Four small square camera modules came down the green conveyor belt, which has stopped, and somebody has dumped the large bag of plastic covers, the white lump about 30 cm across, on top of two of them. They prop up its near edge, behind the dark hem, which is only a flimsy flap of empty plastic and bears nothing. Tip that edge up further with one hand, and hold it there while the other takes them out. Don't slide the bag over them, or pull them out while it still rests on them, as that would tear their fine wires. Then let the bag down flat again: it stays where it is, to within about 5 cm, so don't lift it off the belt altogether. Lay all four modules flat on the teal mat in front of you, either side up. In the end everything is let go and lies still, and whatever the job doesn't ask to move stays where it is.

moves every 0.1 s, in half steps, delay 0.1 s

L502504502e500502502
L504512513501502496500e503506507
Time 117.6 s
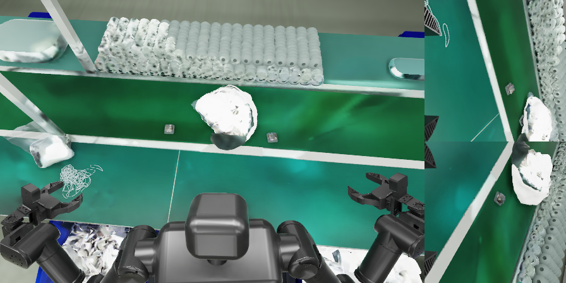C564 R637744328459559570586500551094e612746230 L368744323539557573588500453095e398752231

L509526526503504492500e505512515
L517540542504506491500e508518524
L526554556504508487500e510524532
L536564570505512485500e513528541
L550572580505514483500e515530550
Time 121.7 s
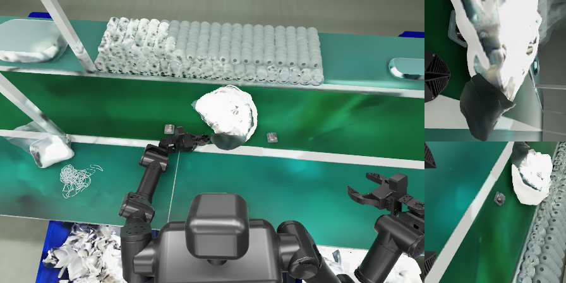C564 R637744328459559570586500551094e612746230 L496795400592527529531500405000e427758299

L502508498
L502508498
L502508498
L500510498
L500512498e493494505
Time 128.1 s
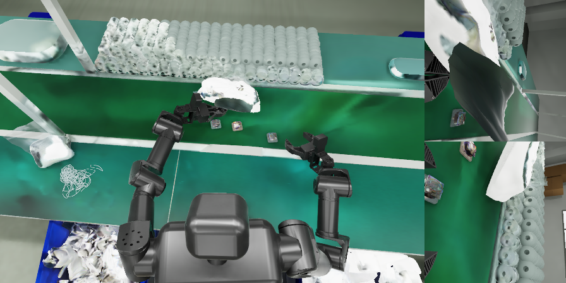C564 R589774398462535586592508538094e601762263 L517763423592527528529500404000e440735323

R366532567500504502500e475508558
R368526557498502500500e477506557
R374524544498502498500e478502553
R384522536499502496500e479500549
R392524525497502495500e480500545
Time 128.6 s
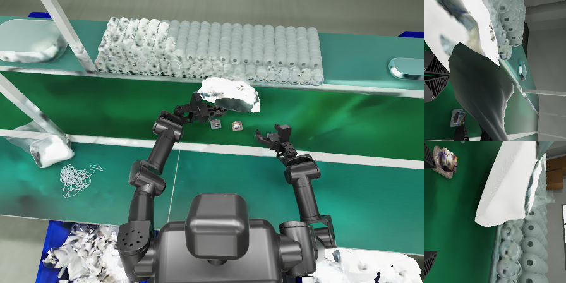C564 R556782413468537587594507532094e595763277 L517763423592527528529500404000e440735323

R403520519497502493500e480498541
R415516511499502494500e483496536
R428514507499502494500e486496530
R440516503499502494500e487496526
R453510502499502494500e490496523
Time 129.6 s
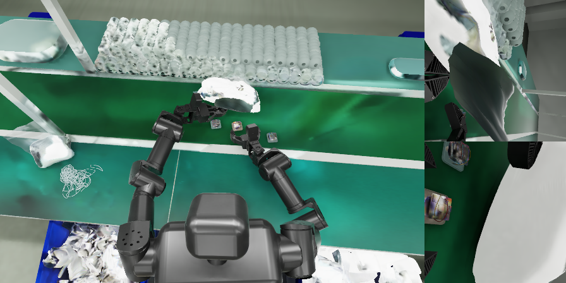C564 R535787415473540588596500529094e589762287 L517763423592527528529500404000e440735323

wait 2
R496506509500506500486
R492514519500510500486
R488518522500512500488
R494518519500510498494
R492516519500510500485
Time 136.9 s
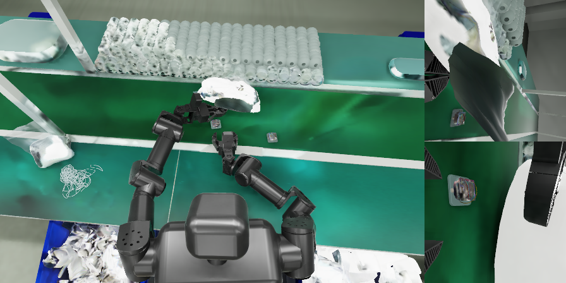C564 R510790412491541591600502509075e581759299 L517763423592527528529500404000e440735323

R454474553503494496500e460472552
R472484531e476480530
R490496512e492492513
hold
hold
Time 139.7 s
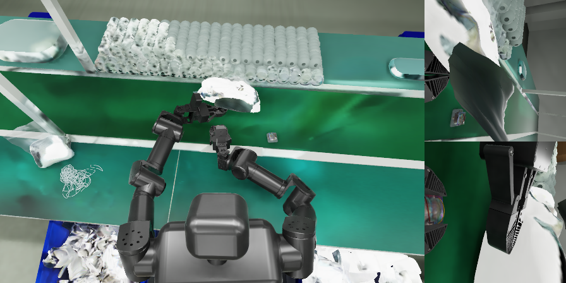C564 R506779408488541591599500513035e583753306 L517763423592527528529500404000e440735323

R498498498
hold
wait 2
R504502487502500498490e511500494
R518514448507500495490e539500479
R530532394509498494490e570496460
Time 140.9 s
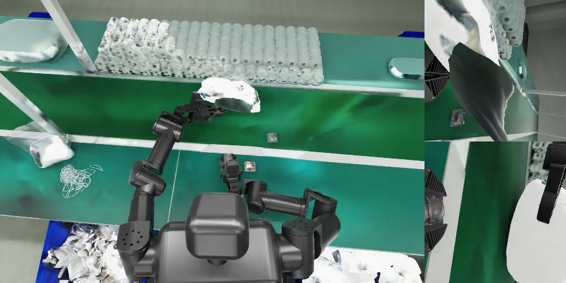C564 R518790369489540591599499512035e605750293 L517763423592527528529500404000e440735323

R500502488
hold
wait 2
R498510500
R498520500
R500524500
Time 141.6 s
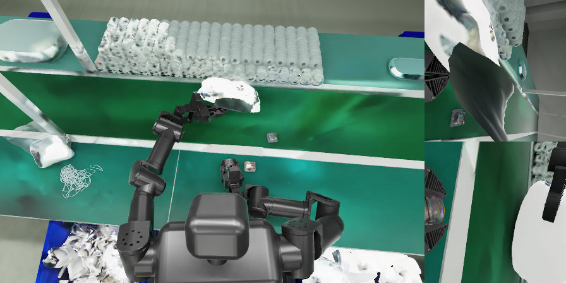C564 R519792368489540591599500513035e606749291 L517763423592527528529500404000e440735323

R500512500498500500514
R500504500
hold
R500500500500500500495
R500500500500500500491
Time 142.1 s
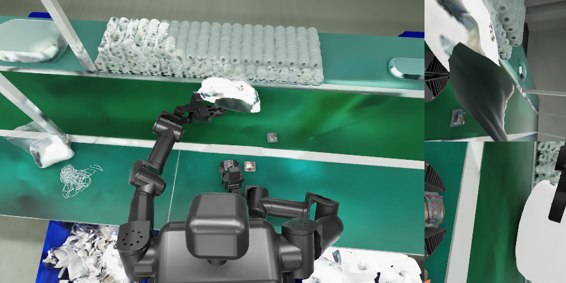C564 R519793368489541591599500513043e606750290 L517763423592527528529500404000e440735323

R500500500500500500492
hold
hold
hold
hold
R500496500500500500517
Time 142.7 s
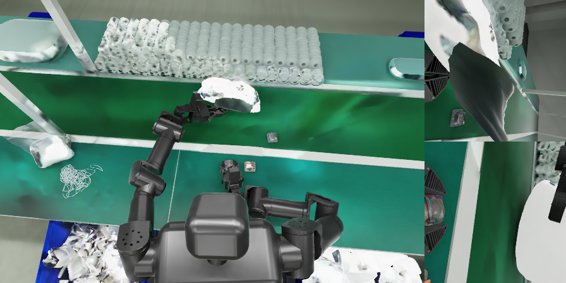C564 R519793367489541591599500513039e606749291 L517763423592527528529500404000e440735323

R500492500500500500517
R500456500500500500534
R502420502500502500526
R499434506504500503518
R497474504504498503508
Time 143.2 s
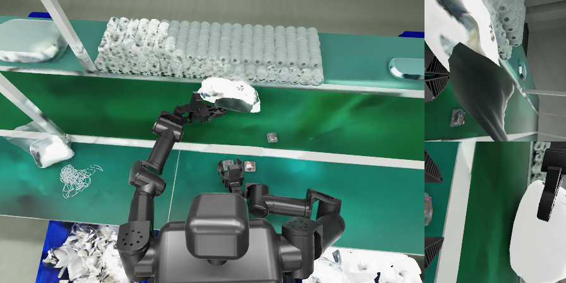C564 R518783368489541591599500512074e607748292 L517763423592527528529500404000e440735323

hold
hold
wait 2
L498508491
L495518483
L494526477
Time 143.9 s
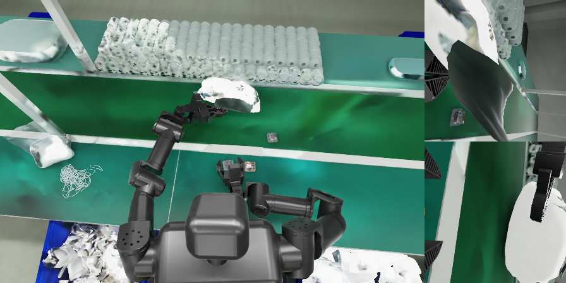C564 R518783368488540591599500513076e608747293 L518764421592527528529500404000e438737321

L492530476
L492530478
L493526480
L493528482e476510489
L493530482e477508490
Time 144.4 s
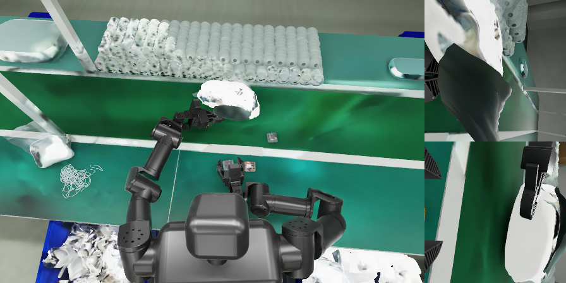C564 R518783368488540591599500513076e608747293 L516769416592526528529500404000e434742317

L493534480
L495530483
L495532481
L493532480
L494522487
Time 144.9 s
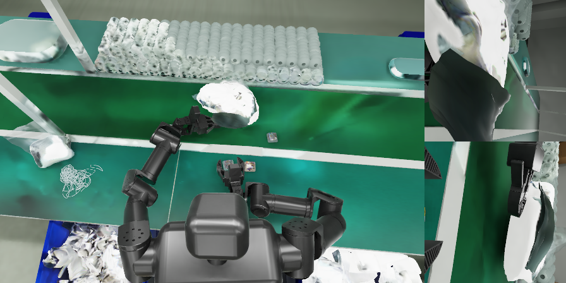C564 R518783368488540591599500513076e608747293 L515775413592527528529500404000e431745315

L496522489
L496524489
L496532487
L494532487
L494532487e491504494
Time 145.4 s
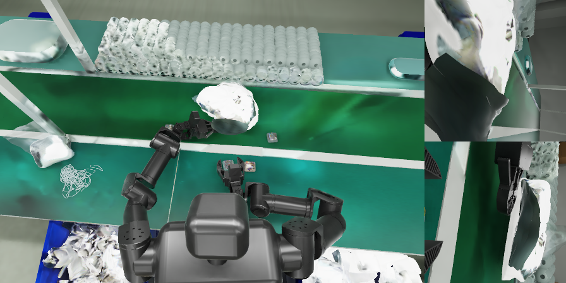C564 R518783368488540591599500513076e608747293 L515781409592527528529500404000e430747313

L494534487e491504494
L493524493
L495520495
L495526493
L496534491
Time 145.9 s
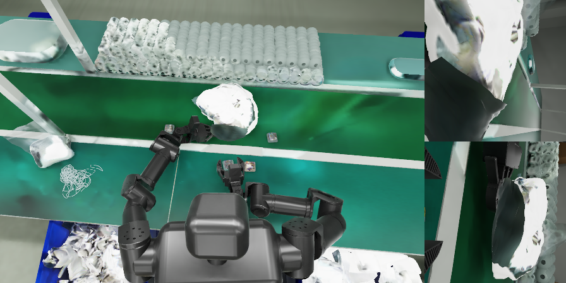C564 R518783368488540591599500513076e608747293 L514787407592527528529500404000e430749311

L498534491
L499530492
L499520494
L494516491
L488516490
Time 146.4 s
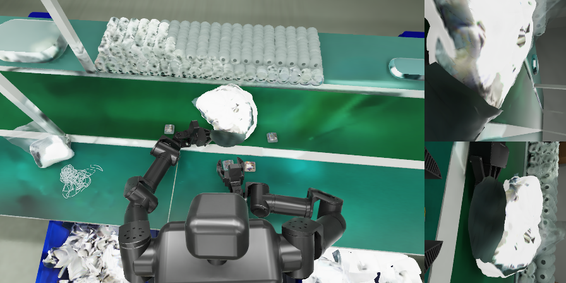C564 R518783368488540591599500513076e608747293 L513793405592528528529500404000e431750310

L484520487
L476514487
L472506487
L470498486
L474496487
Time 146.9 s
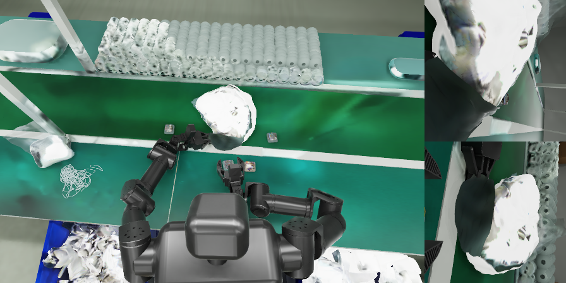C564 R518783368488540591599500513076e608747293 L507796402592528528529500404000e426751307

L472496487
L472496487e466498488
L472496489
L472508485
L466490477498500502528
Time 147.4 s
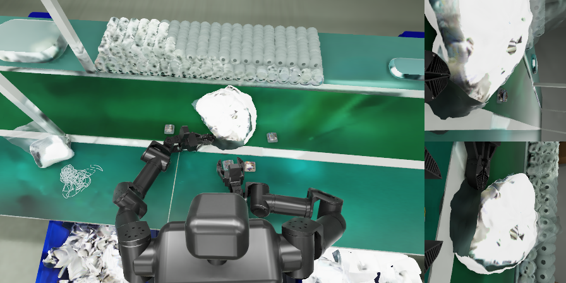C564 R518783368488540591599500513076e608747293 L502793400592526528529500404000e418751304

L452472471498500502528
L435450466500500502540
L428440460500500502540
L428438460500500502540
L432442461500500502540
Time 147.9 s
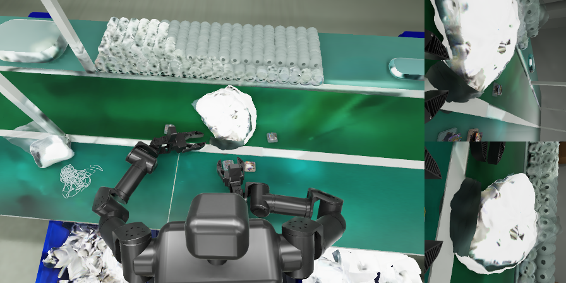C564 R518783368488540591599500513076e608747293 L487780392592527528529500404054e403747296

L460470474498500502540
L486498489498500502528
L501510494498500500516
L499512496498500502506
L499512496
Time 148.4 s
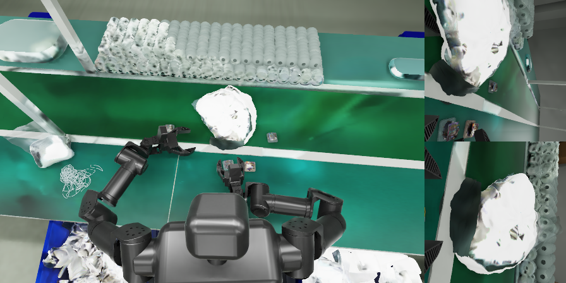C564 R518783368488540591599500513076e608747293 L482775389592527528529500404095e396743292

L498510498
L498506498
L498504498
L498504498
hold
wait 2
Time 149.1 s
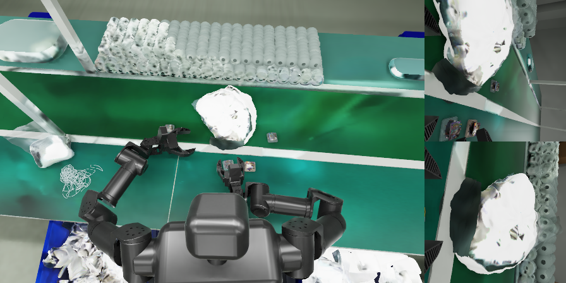C564 R519783368488541591599500513076e610746291 L482776389592528528529500404095e396743292

hold
R510504510498502498500e504498499
R541516534496502497500e516490489
R583530566493504495500e535480476
R632538589489508492500e547468466
R663530599489508494500e554458461
R684516595489510496500e556450459
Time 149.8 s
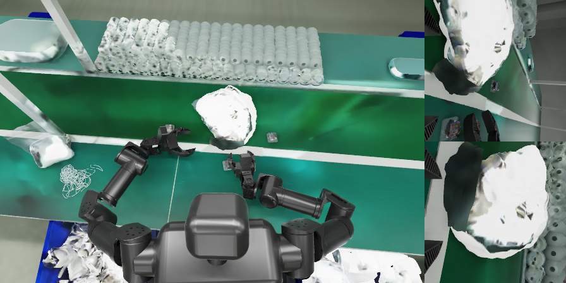C564 R540790383491548587599498511076e616741287 L482776389592528528529500404095e396743292

R686500583490510500500e550446462
R667482567493508503500e543448467
R636476547496506501500e531456475
R582480527e519472485
R535490510e507490493
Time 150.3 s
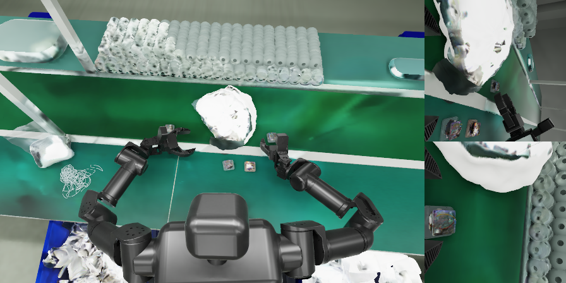C564 R577787398495553585600499506076e626730280 L482776389592528528529500404095e396743292

R506500501
hold
hold
hold
R498508510500500502490
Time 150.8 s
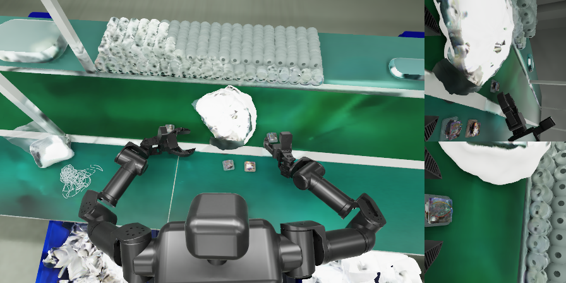C564 R577787398495553585600499506076e626730279 L482776389592528528529500404095e396743292

R499516518500500502490
R500518522500502500492
R500520522
R500520522
R500520522
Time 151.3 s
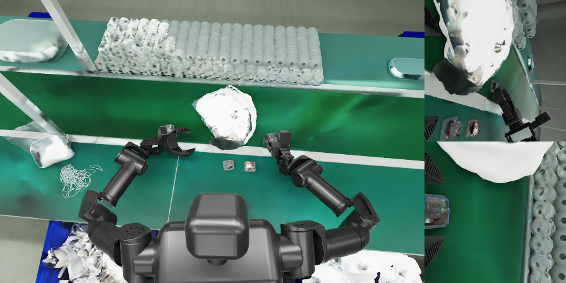C564 R577793403495553585600500506066e623734282 L482776389592528528529500404095e396743292

R501516518
R500508510500502500460
R501500504500502500460
R500498502500500500460
R500498500500500500460
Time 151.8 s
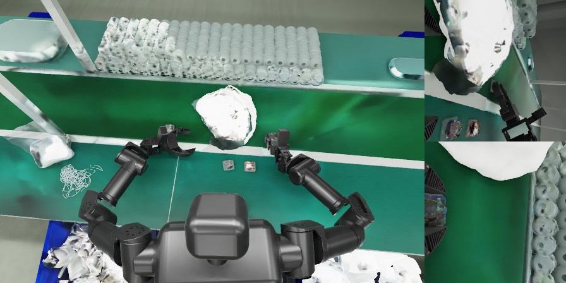C564 R577794405495553585600500505035e621736283 L482776389592528528529500404095e396743292

R500498500500500500466
R500498502500500500466
R500498502500500500466
R501462470
R503426440
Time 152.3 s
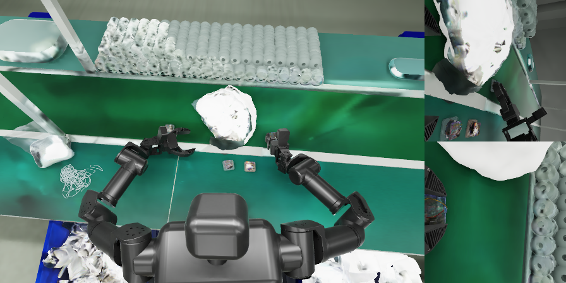C564 R577792403496554584600501505035e623734282 L482776389592528528529500404095e396743292

R499438459
R492478486
R496502497
hold
hold
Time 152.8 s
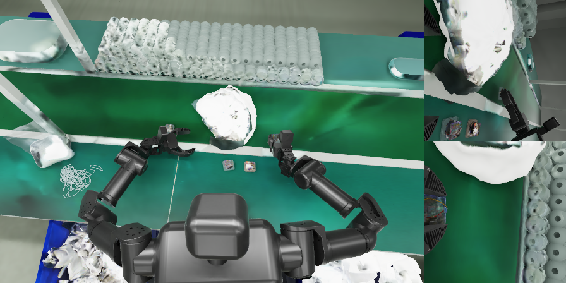C564 R578785397496553585600500505036e628728277 L482776389592528528529500404095e396743292

hold
R497506485500502498490e501502494
R491520450503508496490e504504476
R481532403503512494490e510502457
R472538365500514498490e514496446
R469528350497516504490e514490446
R472516365495514505490e512488455
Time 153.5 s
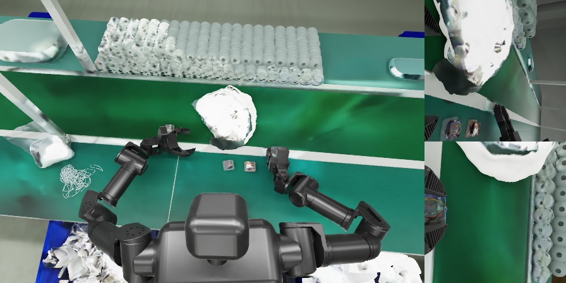C564 R575789374508551586600498492036e629728271 L482776389592528528529500404095e396743292

R479508407495510505490e507490471
R489504459e503496486
R498500491
hold
hold
